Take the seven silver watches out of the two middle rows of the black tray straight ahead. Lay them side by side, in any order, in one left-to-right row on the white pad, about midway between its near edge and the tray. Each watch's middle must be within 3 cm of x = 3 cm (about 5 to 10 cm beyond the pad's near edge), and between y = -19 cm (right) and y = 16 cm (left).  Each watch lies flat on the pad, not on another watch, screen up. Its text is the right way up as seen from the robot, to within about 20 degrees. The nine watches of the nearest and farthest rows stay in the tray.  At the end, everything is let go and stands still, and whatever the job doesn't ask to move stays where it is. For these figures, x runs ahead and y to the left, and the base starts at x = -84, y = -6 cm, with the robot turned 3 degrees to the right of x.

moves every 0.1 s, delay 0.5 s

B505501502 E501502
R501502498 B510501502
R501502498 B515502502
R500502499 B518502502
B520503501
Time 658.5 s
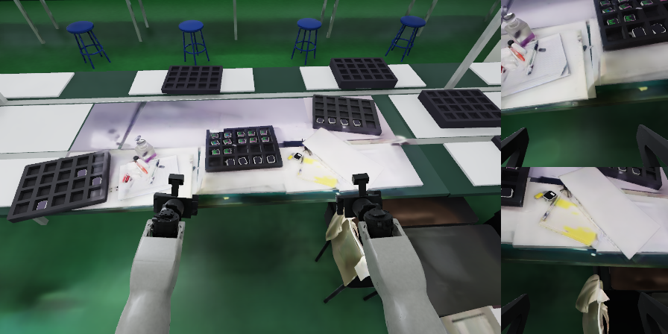C551 R587676366507559580599483503089e583648214 L440678364489560579599516502089e452648213 E500551

B520503501
B520503502
B520503502
B520503502
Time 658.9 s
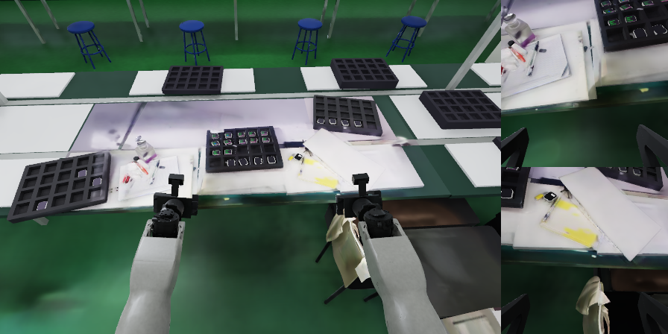C551 R588681365508559580599483503089e582653213 L440683364489560579599516502089e452653213 E500551

B520503502
B520503502
B520503502
B520503501
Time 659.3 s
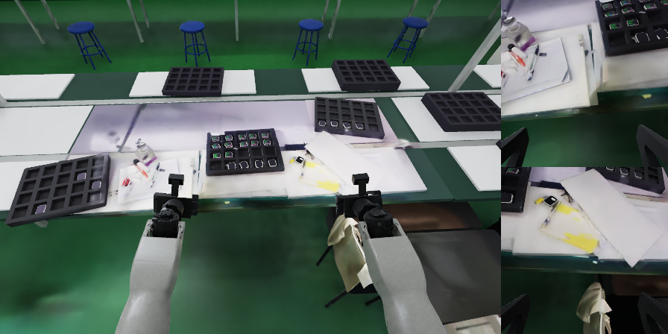C551 R587683367508559580599483503089e582655215 L440685367489560579599516501089e451655215 E500551

B520503501
B520503502
B520503502
B520503502
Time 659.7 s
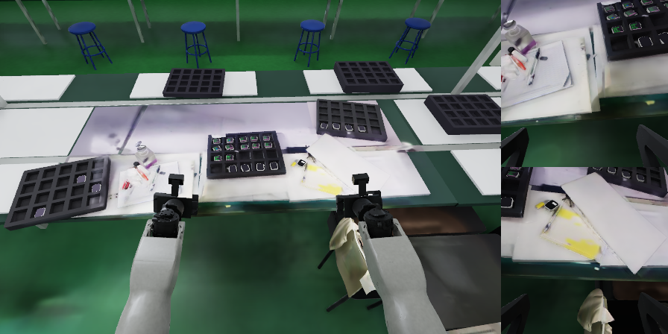C551 R588680365508559580599483503089e582652213 L441682364489560579599516501089e452652213 E500551

B520503502
B520503501
B520503501
B520503501
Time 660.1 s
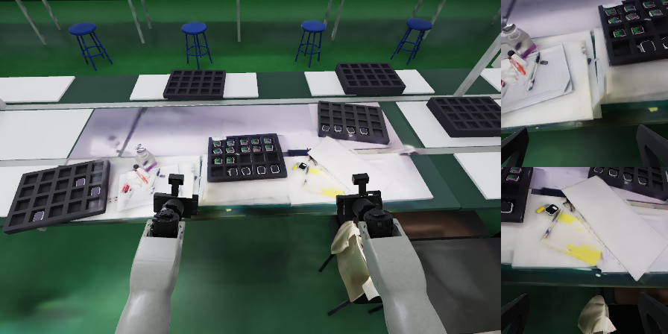C550 R588678367507559580599483504089e584650214 L440680364488560579599516503089e454650212 E500551

B520503502
B520504502
B520504502
B520504502
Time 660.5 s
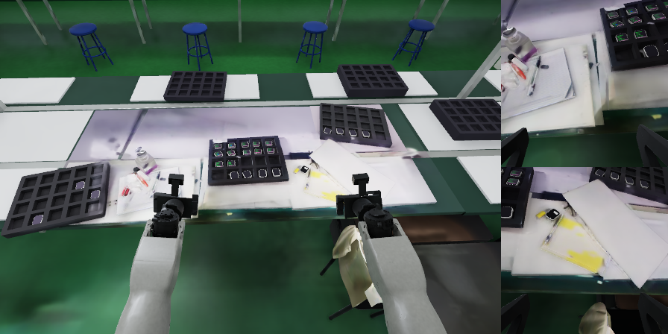C552 R585681365508559580599483502089e578654213 L437683365490560579599516501089e448654214 E500551

B520503502
B520503502
B520503501
B520503501
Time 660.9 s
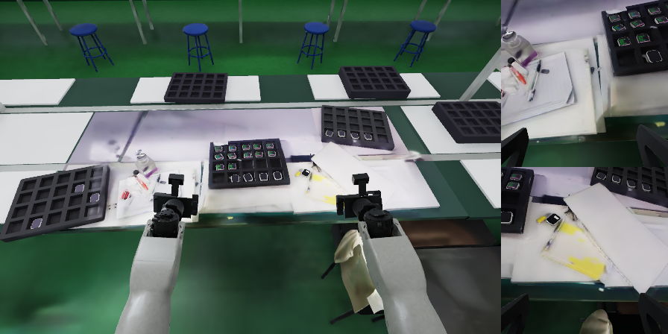C552 R590682367508559580599483503089e585654215 L442683366489560579599516502089e454654214 E500551

B520503502
B520503502
B521503502
B520503502
